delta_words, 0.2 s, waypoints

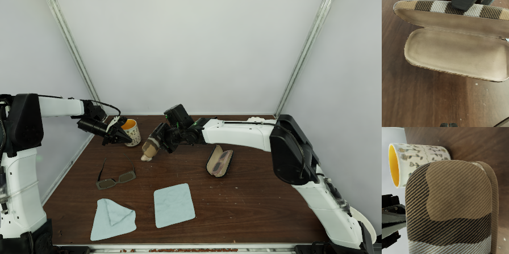R -144 450 457, -73 58 36, 57 81 -16, 63. L -273 469 479, 85 53 -1, -2 1 -100, 0. Camera 580, 0 63 77, 100 0 0

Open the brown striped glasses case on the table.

R right 0 tipaway 0 close 7 L right 5 up 1 near 10 tipnear 1 cw 1 tipright 1
